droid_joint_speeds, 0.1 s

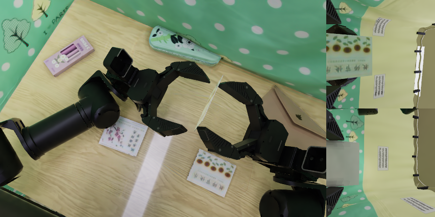R joints 10 -38 12 -106 -61 -18 73, 338 -101 288, 6 89 46, 100 -6 0, 88. L joints -14 15 -38 -84 47 -22 -67, 342 -92 257, -6 -85 52, -100 7 0, 108. Camera 184 -72 765, 23 9 -97, 38 -93 0

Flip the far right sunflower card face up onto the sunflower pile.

[0.01, -0.05, -0.02, -0.09, 0.01, 0.03, -0.08, 0.28, -0.15, 0.07, -0.26, 0.12, 0.11, -0.18, 0.09, 0.01]
